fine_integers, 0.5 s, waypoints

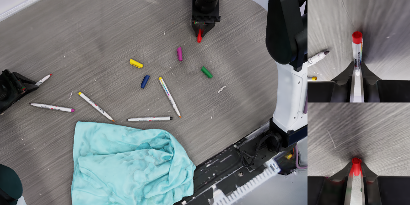R 384 -315 13, -2 0 -100, -57 -82 1, 13. L 500 206 12, 2 -18 -98, 99 12 -1, 9. Camera 146 0 759, 16 -10 -98, -53 -85 0
38413,-31507,1277,29908,-9378,-340,1283,50020,20590,1202,19883,22506,-1904,881

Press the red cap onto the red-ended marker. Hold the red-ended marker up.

38422,-31507,1294,29906,-9377,-353,0,48170,18103,7205,23352,18252,-995,0
